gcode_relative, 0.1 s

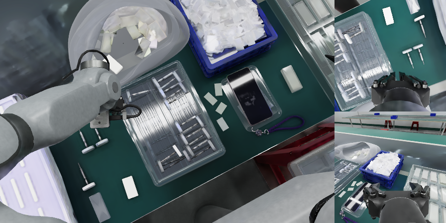R 300 -449 216, 75 34 -57, 41 -91 0, 89. L 431 139 87, 0 0 -100, 39 92 0, 14. Camera 170 102 1144, 18 -9 -98, -46 -89 0

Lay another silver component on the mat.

T2 G91 G1 X1.2 Y-7.0 Z4.5 A0.0 B0.2 C-3.4 S14.5
